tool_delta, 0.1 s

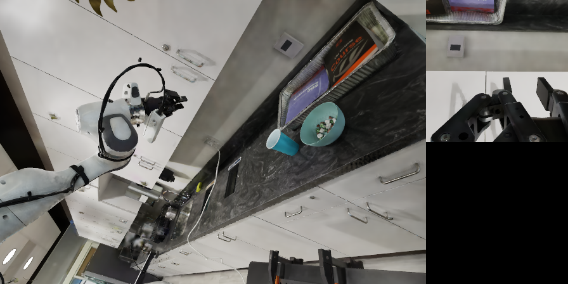R -232 -8 763, 31 66 69, -91 -1 42, 36. Camera 529, -38 20 90, 47 88 0

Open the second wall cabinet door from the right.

R449496532497492497501
